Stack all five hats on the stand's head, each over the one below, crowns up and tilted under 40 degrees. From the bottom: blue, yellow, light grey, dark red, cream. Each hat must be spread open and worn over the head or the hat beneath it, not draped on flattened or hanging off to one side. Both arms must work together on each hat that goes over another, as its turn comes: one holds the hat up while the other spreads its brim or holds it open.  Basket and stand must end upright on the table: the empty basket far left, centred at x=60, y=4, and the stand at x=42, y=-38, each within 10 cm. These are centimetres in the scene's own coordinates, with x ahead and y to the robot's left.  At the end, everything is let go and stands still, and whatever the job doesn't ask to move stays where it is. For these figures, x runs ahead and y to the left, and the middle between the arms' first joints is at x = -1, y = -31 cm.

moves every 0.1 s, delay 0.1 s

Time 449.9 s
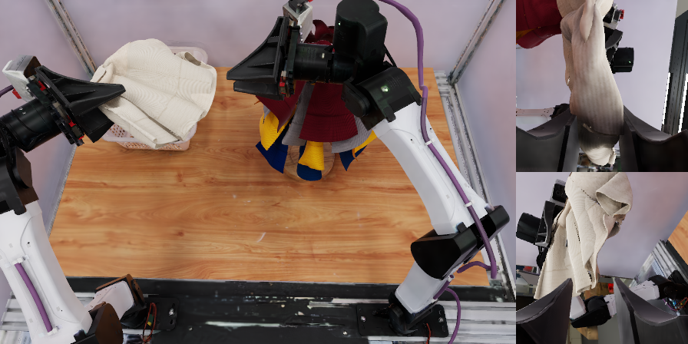C560 R490612364402507519513593534040 L453605349573507568501400509031

R509509495531512490500 L499512524497495507490
R510506495531512491500 L499513524497496507490
R511506495531512491500 L500511523498496507490
R510505497531513491500 L500510523499497507490
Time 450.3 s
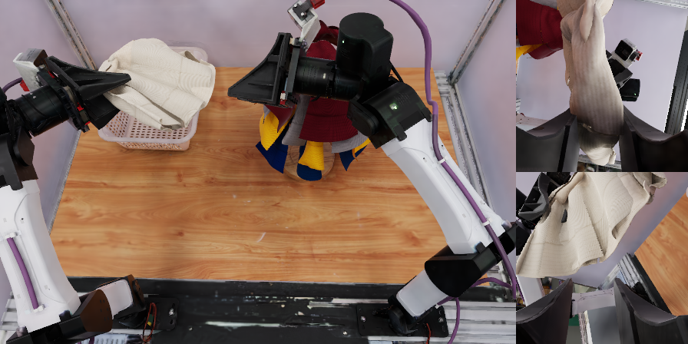C560 R491615359404509528524578557040 L452609359570515570504402517031

R508503499533513491500 L500511524498497507490
R503503502533513492500 L500510524498497507490
R499502505534513492500 L500509524498497507490
R494501509534513493500 L500510523498497507490
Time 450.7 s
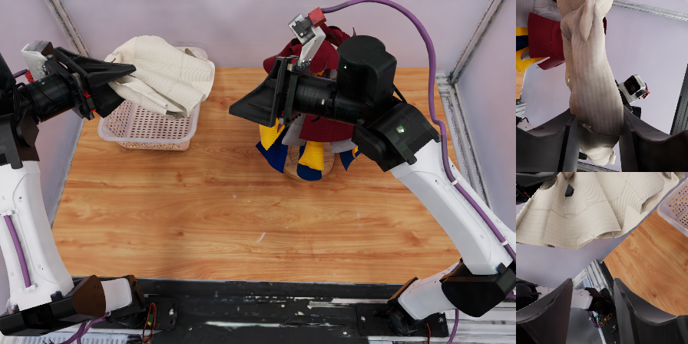C560 R491618355407510535534561572040 L452612365568521570507403522031

R491499511534513493500 L500509523498497507490
R491498512534513494500 L500509523498498507490
R492496512534514495500 L501509523498498507490
R493494511535514495500 L501510523498498507490
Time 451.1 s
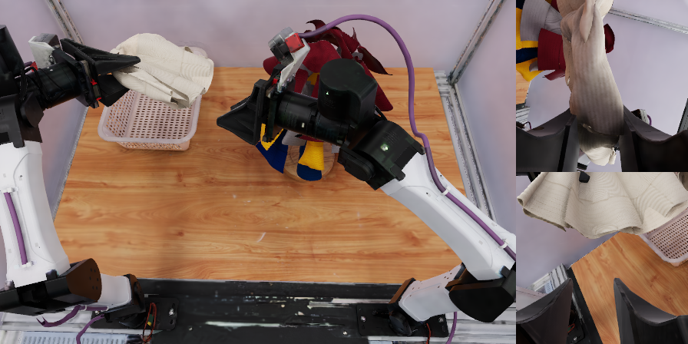C560 R486622354410508542542536583040 L451615373566527571509404528031

R493492511535514496500 L502510522498498506490
R494489510535514496500 L501509522498498506490
R496488510533514497500 L501508520499498506490
R500486511527512499500 L502505515500499506490
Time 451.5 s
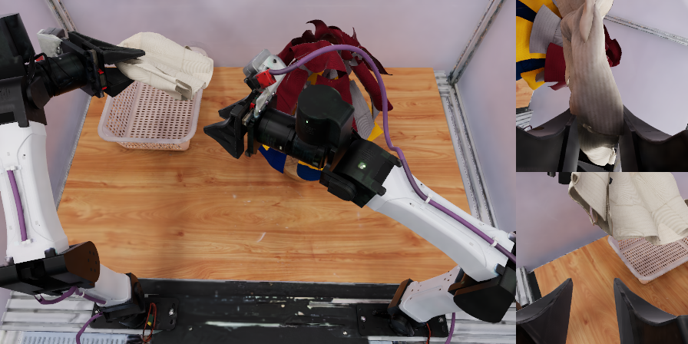C560 R480626354413502548548508587040 L451619380563533570512407534031

R500486511526512500500 L503502508501500505490
R500487510524511500500 L503499502503500504490
R498491508522510499500 L503497499504501504490
R500492507517508500500 L504497498504501503490
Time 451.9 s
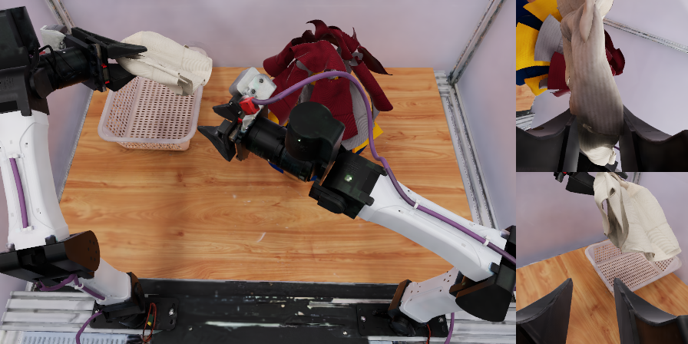C560 R477625354415493553553485583040 L450621384561537570513408537031

R500493509515508500500 L504497498504501503490
R499497509515508500500 L504496498504501503490
R496501507516508499500 L504496498504501503490
R493504506515508498500 L503496498504501502490
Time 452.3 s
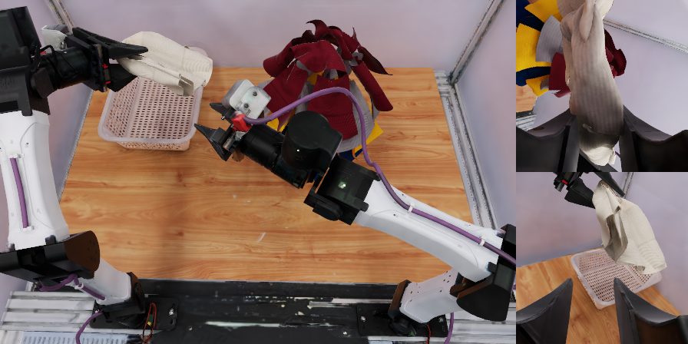C560 R476623354417487555556473579040 L451621384561537570515408536031

R496503508512507498500 L501495498503501501490
R499500508508506500500 L500495498503500501490
R503499508505505501500 L500495498
R503500507503505502500 L500495498
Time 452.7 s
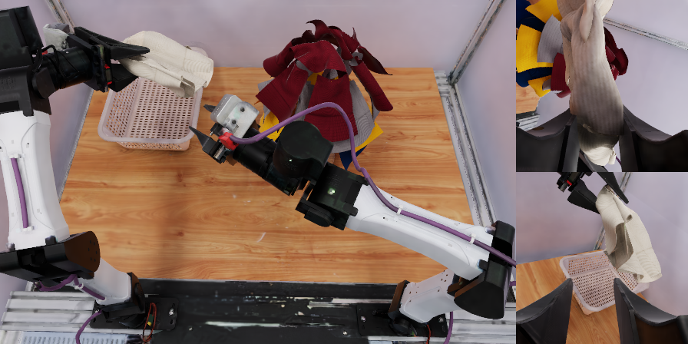C560 R475624354418484555557465575040 L451621384561537570516408535031

R503502507502504501500 L500496499
R502503507501504501500
R502503505501503501500
R501501504
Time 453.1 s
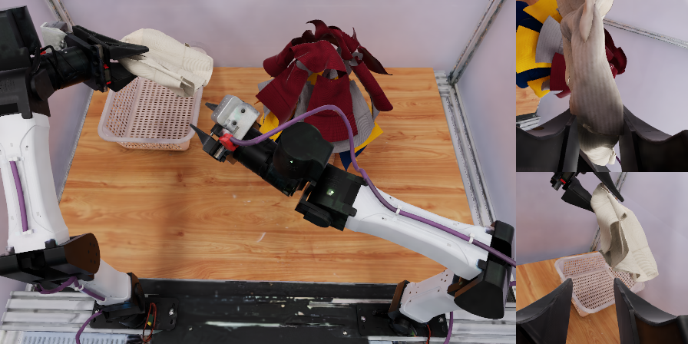C560 R475624355420483557559465573040 L451620383561536571516407533031

R501501503
hold
hold
hold
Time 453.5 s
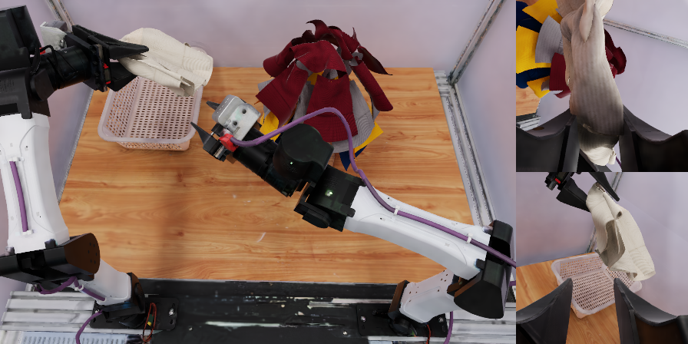C560 R475624355420482558560465572040 L451619383561536571516407533031

R499502500 L500502501
R499502500 L500502501
R499502499 L500502501
R499502499 L500502501
L500502501
L500502501
R499495503499498499500 L500502501
R498489506499497498500 L500502501
R497482508499495498500
R498474509499494498500 L500502501
R500470508500493499500 L500502501
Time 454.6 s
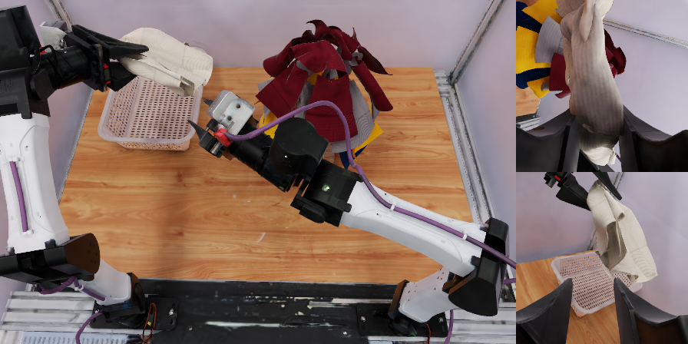C560 R474622358419484557558463573040 L451619383561536571516407533031

R499472505499492499500 L500502501
R498482502499493498500
R498491499498495498500
R499497497498496499500
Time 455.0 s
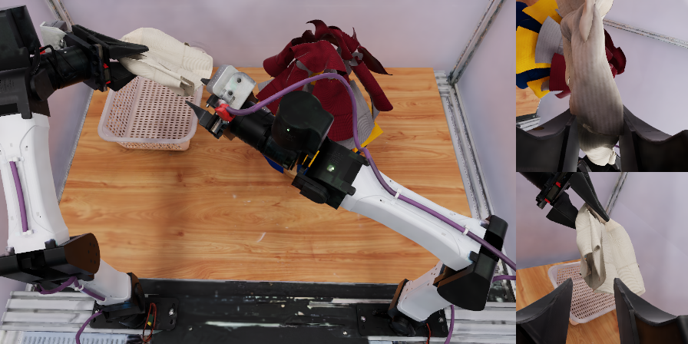C560 R473616361417484553555462574040 L451619383561536571516407533031

R500496497498497500500
R501493497498497501500
R502493498
R502492498
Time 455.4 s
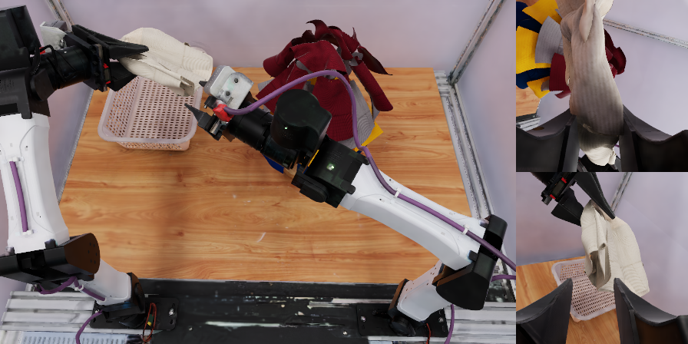C560 R473617360416486552553462576040 L451619383561536571516407533031

R502493499
R501495499
hold
hold
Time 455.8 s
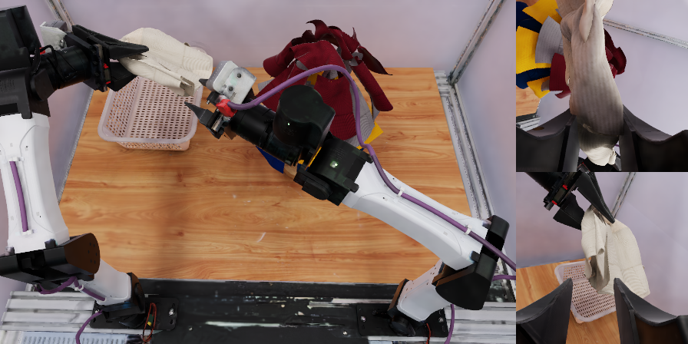C560 R473616360415486551552464577040 L451620383561536571516407533031

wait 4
R497501505
R493502509
R488501512
R485501512
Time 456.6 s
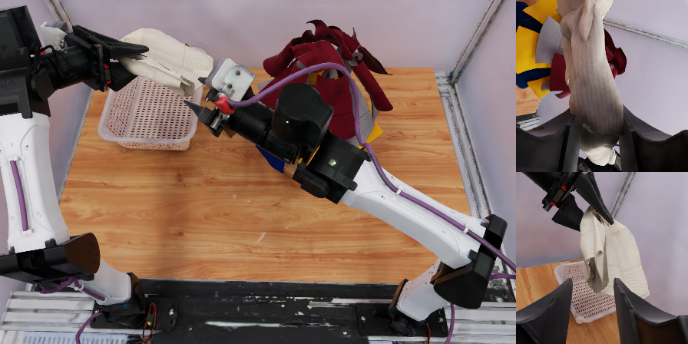C560 R472616362415486552553464577040 L451620383561536571516407533031

R484498509
R487497507
R490496505
R494498502
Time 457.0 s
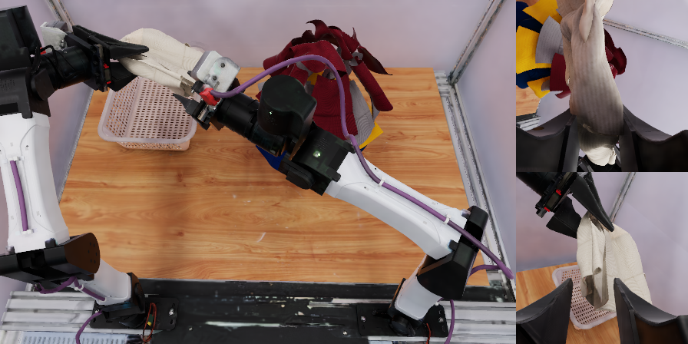C560 R467615365416486552553464577040 L451620383561536571516407533031

R494500502
R493501503
R491500504
R490501505
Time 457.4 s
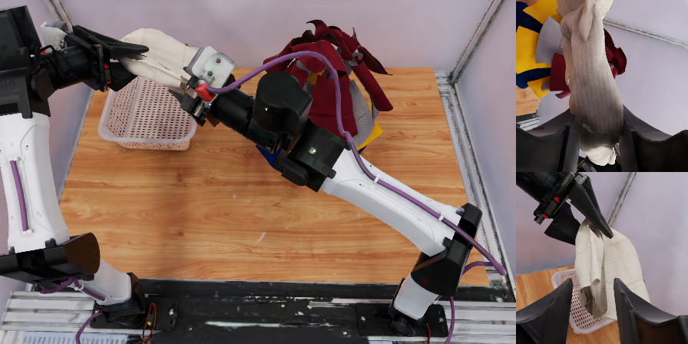C560 R466614366416485552553464577040 L451620383561536571516407533031

R493503503
R495504501500500499465
R498504500500500499465
R499502499500500499476
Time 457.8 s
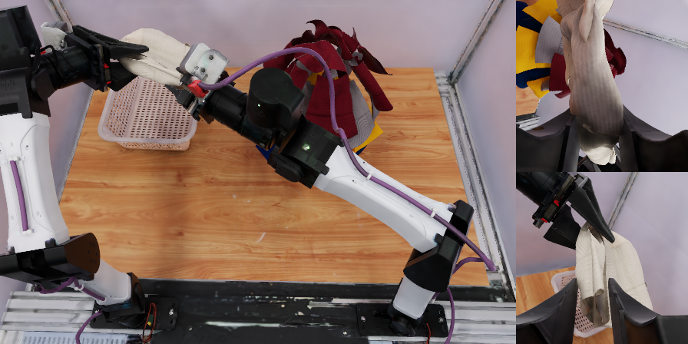C560 R464615366415486550552464578021 L451620384560536571516407533031

R500500501501501500485 L501500498
R500500501501501500485 L501500497
R500500501501501500485 L501500498
L501500498
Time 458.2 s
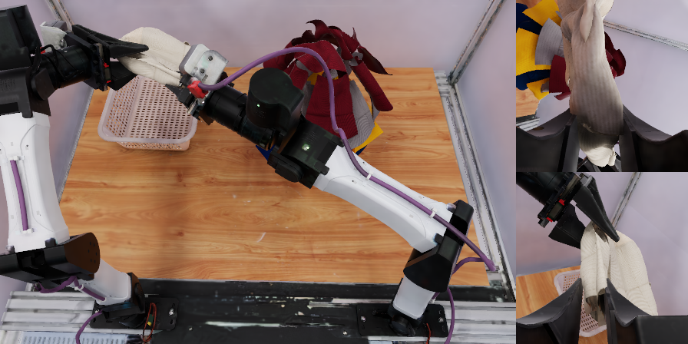C560 R464615366415486550552464578021 L451620384560536571516407533031

L501500498
L501500498
L501500498
L501500498
L501500498
L501500498
L501500498
L501500498
L501500498
L501500498
L501500498
L501500498
L501500498
L501500498
L501500498500501500528
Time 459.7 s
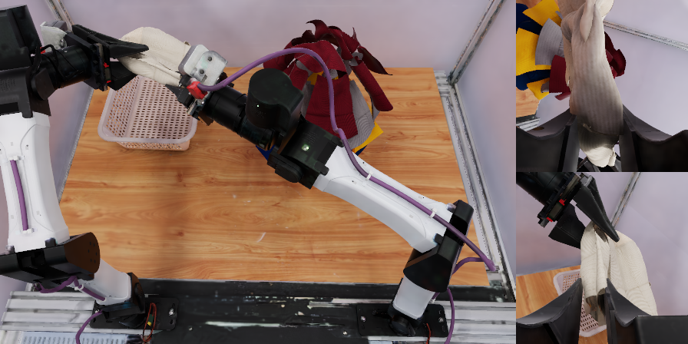C560 R464615366415486550552464578021 L451620384560536571516407533031

L501500498500501500528
L501500498500501500524
R499503499 L499498502
R499502497 L497497504
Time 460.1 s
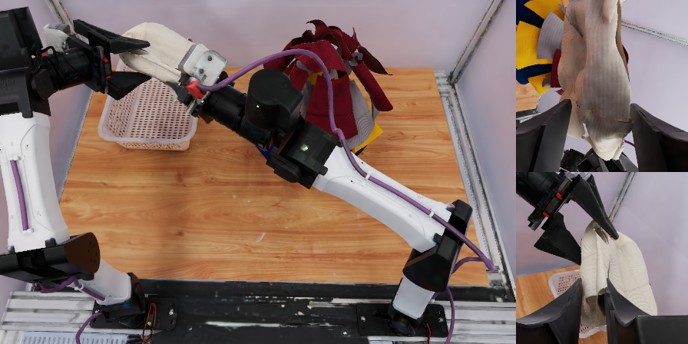C560 R464615367416485552554463576021 L452621382562537569516408535057

R499501496 L497497504
R499500497 L497497504
R499500497 L497497504
R500499497 L498497504
R500499497 L498497503
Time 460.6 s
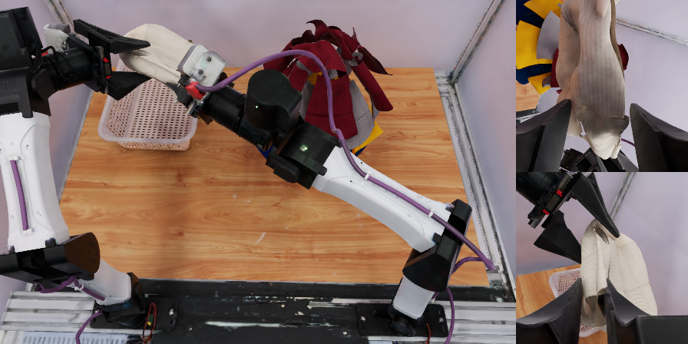C560 R464615367416485552554463576021 L452620383562537569516407534057

R500499498 L498498503
L498499502
L498499502
L498499501
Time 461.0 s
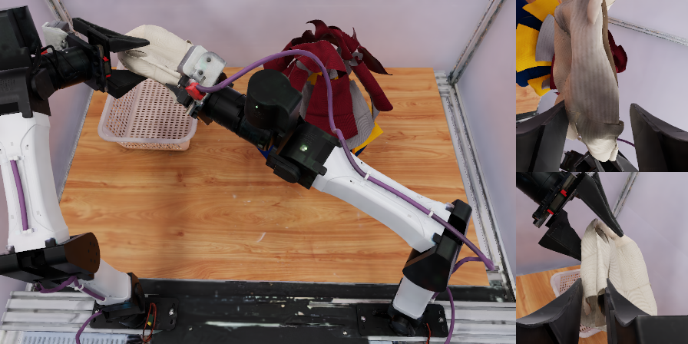C560 R463615366415485551553463577021 L452620383562536570517407533057

hold
hold
hold
hold
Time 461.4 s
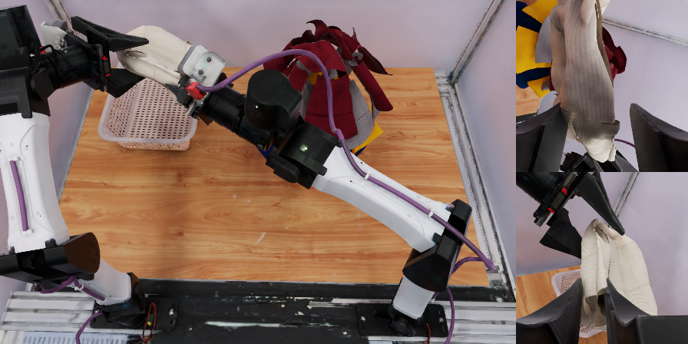C560 R463615366415485551553463577021 L452619383561536571517407532057

hold
R501498499
R501498499
R501498499
R501498500
R501498499
R501498499
R501498500
R501498500 L496500495500500499500
R501498499 L491498491501499498500
R501498500 L488497486
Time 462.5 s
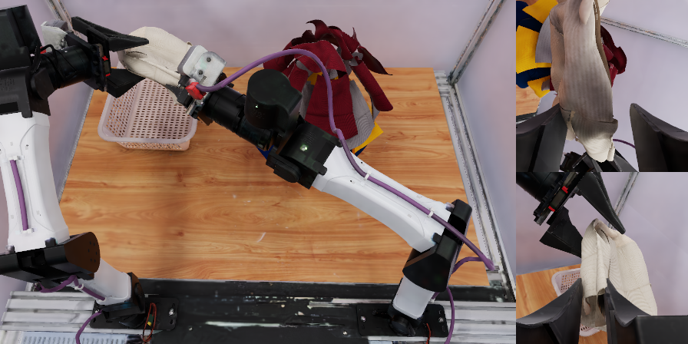C560 R463616367415486551552463577021 L451620383561536571516407533058

R501498499 L485496481502499497500
R501498499 L485495476505500496500
R501498499 L485497474507500494500
R501498499 L484496474511500493500
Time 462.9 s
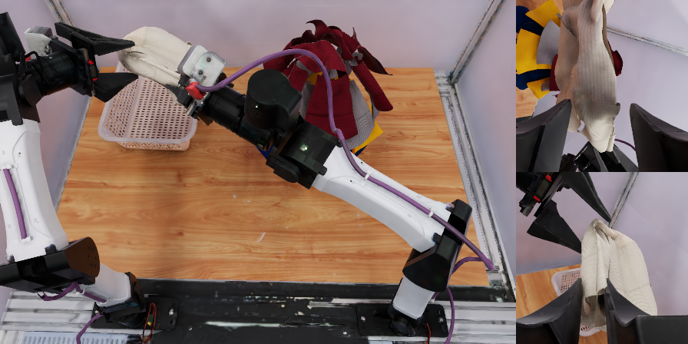C560 R463616367415486551552463577021 L445619380558534574512406533058

R501498499 L485493477513500493500
R501498499 L487491481514501493500
R501498499 L493490487512502495500
R501498499 L495493490510503496500
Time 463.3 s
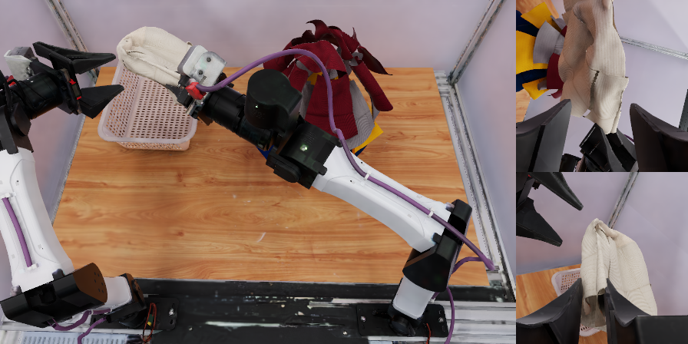C560 R463616367415486551552463577021 L439619374556524579505404526058

R501498499 L496494491509502496500
L494497491508501496500
L494498490507501496500
L495496490507501497500
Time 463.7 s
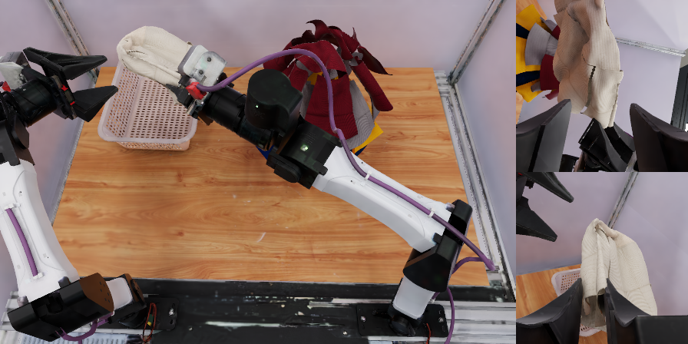C560 R464615366415486551553464577021 L437618372556517581500402520058

L495497490507502497500
L495499491506501497500
L497500492505502498500
L499500494504502499500
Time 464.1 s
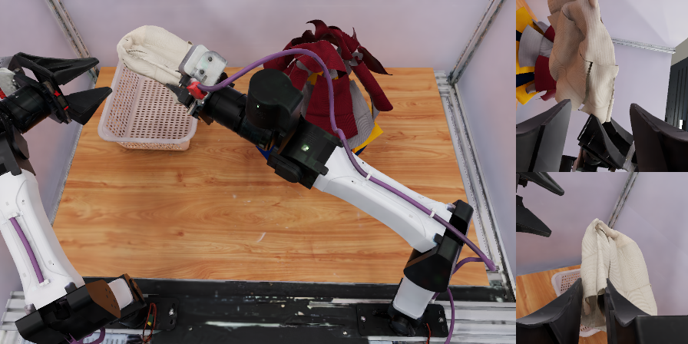C560 R464615366415486551553464577021 L435617370555511582497401515058

L501500496503502500500
L501502497
L501504497
L501505497
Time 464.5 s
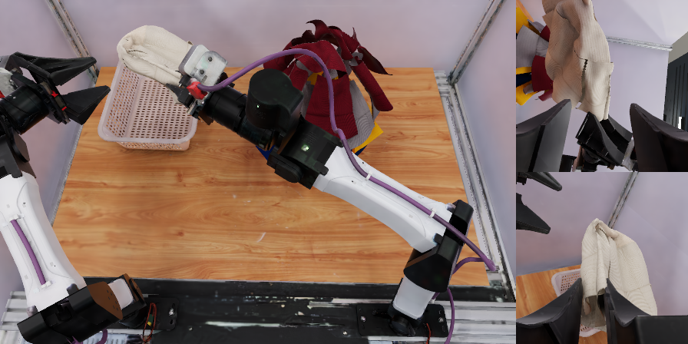C560 R464615366415486551553464577021 L435616370556509582497401513058

L500504497
L500502498
hold
hold
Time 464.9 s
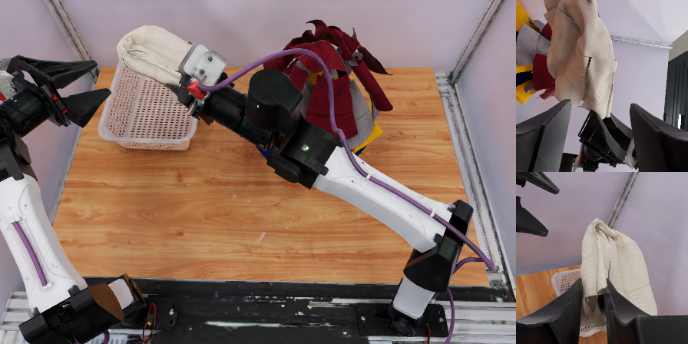C560 R464615366415486551553464577021 L435617369557508582497401512058

hold
hold
R502500503494502505490 L501498499500500499468
R504500505488503511490 L502496499500499498468
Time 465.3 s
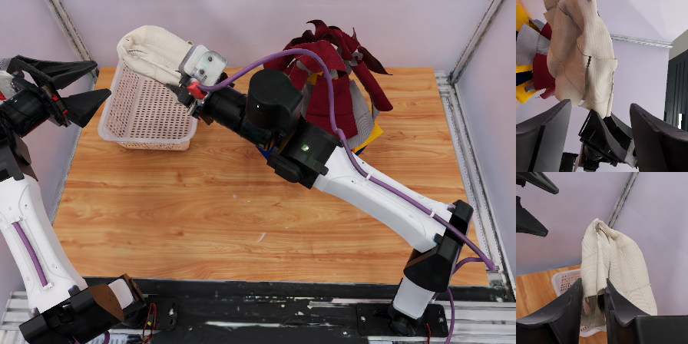C560 R464615366415486551553464577021 L435617369557508582497401512050

R506500507484504516490 L503493498500499498477
R508500509481506519490 L503492498501498498500
R510497510480507521490 L503491498
R512493511480507522490 L503491499501497498500
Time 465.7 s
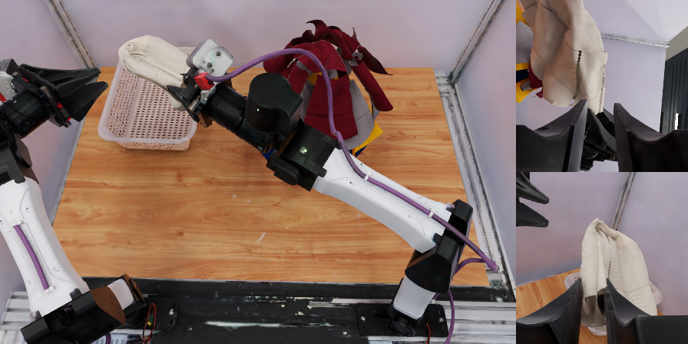C560 R464617367419485556558483580021 L436615368557506582495401511026

R513491511479507523490 L502491500500497498500
R514491511479507523490 L502491501500496498500
R514493512479508524490 L502491501500496497500
R514495513479508523490 L502490501501496498500
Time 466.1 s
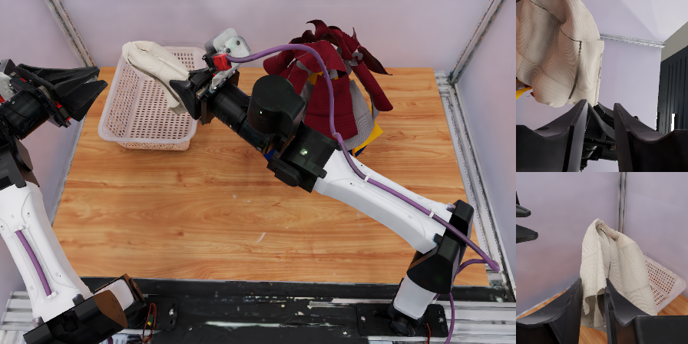C560 R466616369424482562562507578021 L436614367556505583493401511026

R513497514479508523490 L503489500501497498500
R513497514478508523490 L504490500501497498500
R513498513479508523490 L503490501501497498500
R514499512480508523490 L504490501501496498500
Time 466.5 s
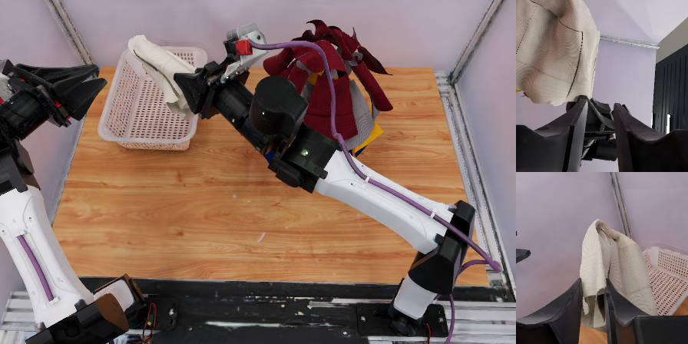C560 R469615372433481571563537569021 L437611366555503584490401510026

R514500511481508524490 L503489501501496498500
R514500510483509526490 L503489501501496498500
R514499509484509527490 L503488501501496498500
R514498507486509528490 L503488501501496498500
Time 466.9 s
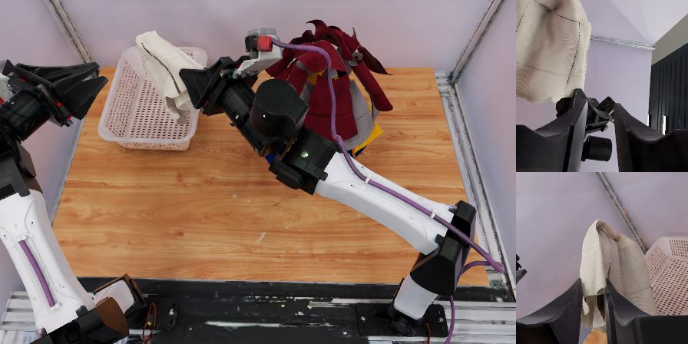C560 R471616374440482578559557558020 L438609365554502584488401510026

R514497506487508528490 L503486500502496498500
R514495505487508529490 L503485499502496498500
R513494503487508529490 L503486500503496499500
R512495502487508529490 L502488500502497500500
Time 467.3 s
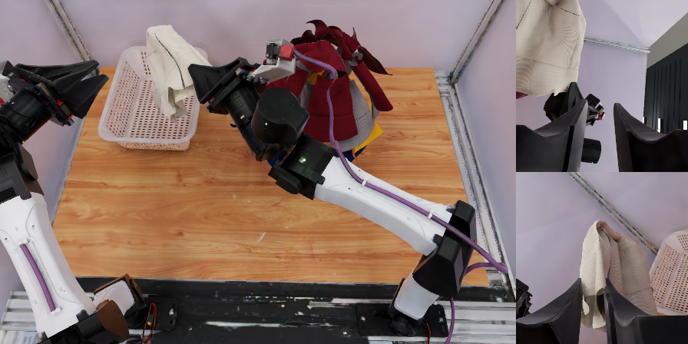C560 R475616377452480585548576544020 L439608365552501585486402510026

R511497500487508529490 L501490501502498501500
R511499501487508529490 L500491502502498501500
R512501502487508528490 L500491502502498501500
R511502503487507528490 L500491502502498501500
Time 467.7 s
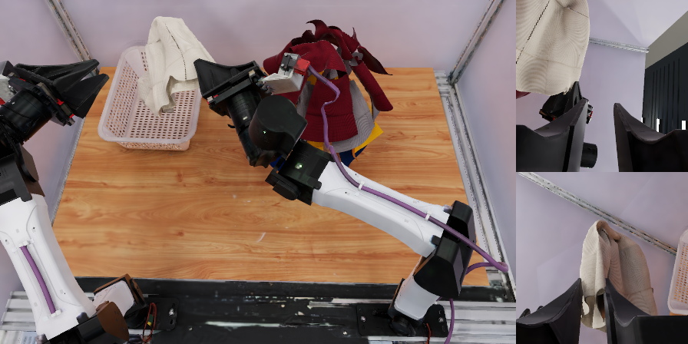C560 R478615377464480591530590532020 L439607365552501586485402510026

R510504503488507528490 L501492502
R509505502489507528490 L500496502
R507507501492507528490 L499499502
R505509500494507528490 L499501502
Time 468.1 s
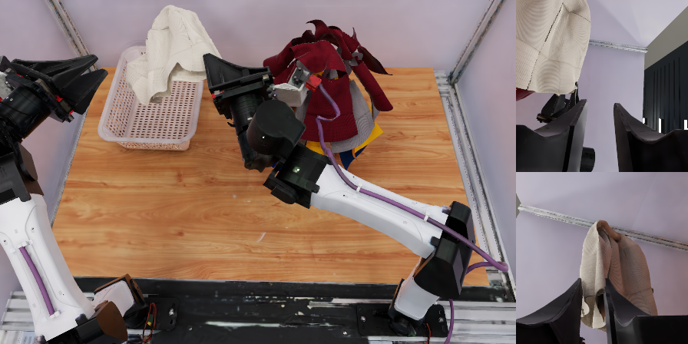C560 R483614378477481596504598520020 L439605365550500586486401508026

R504510501496507528490
R502511501497507528490
R500514502497507528490
R497518503497506527490
